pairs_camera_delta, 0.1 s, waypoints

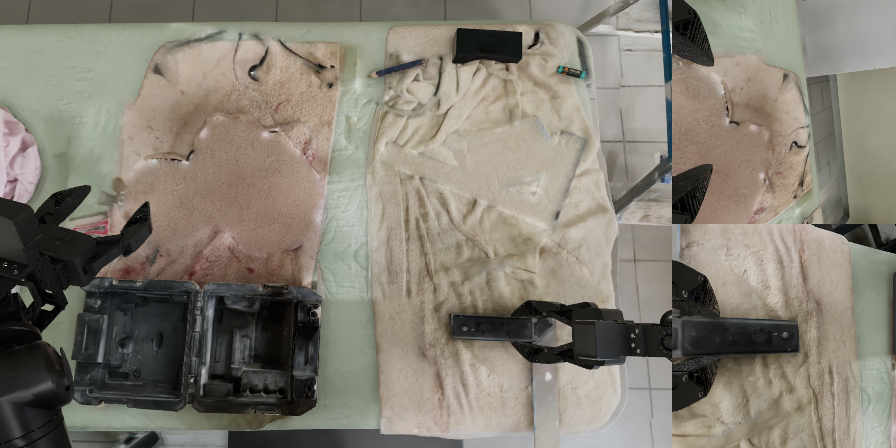R 306 178 808, -53 12 84, 3 -99 16, 40. L -329 -49 736, 24 -66 72, 96 25 -9, 92. Camera 853, -2 -17 -98

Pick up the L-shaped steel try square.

R: position x=+3 y=+3 z=+2 rotation rx=-0.4 ry=+0.6 rz=+0.8 grip=+20
